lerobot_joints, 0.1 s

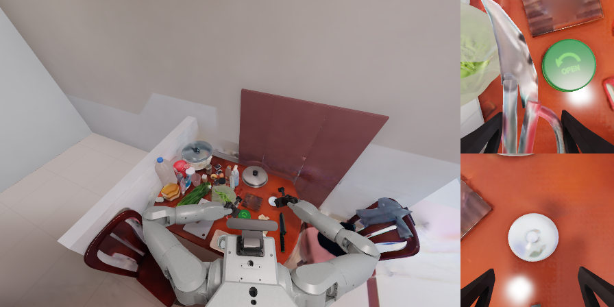R joints -50 -64 77 98 -82 -34 -15, 618 -292 109, 53 22 -82, 38 -92 -1, 80. L joints 67 49 -96 -117 105 39 -50, 494 71 150, 39 -18 -90, -58 -81 -9, 56. Camera -97 57 1383, 69 4 -72, 6 -100 -1
{"right_j1.pos": -50.4, "right_j2.pos": -63.6, "right_j3.pos": 77.2, "right_j4.pos": 97.9, "right_j5.pos": -82.5, "right_j6.pos": -33.8, "right_j7.pos": -15.3, "right_grip.pos": 89, "left_j1.pos": 66.7, "left_j2.pos": 49.3, "left_j3.pos": -96.3, "left_j4.pos": -117.4, "left_j5.pos": 104.9, "left_j6.pos": 39.2, "left_j7.pos": -49.9, "left_grip.pos": 62}

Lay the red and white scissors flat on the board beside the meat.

{"right_j1.pos": -50.4, "right_j2.pos": -63.6, "right_j3.pos": 77.2, "right_j4.pos": 97.9, "right_j5.pos": -82.5, "right_j6.pos": -33.8, "right_j7.pos": -15.3, "right_grip.pos": 90, "left_j1.pos": 66.3, "left_j2.pos": 54.1, "left_j3.pos": -98.1, "left_j4.pos": -121.8, "left_j5.pos": 101.3, "left_j6.pos": 39.9, "left_j7.pos": -46.8, "left_grip.pos": 17}
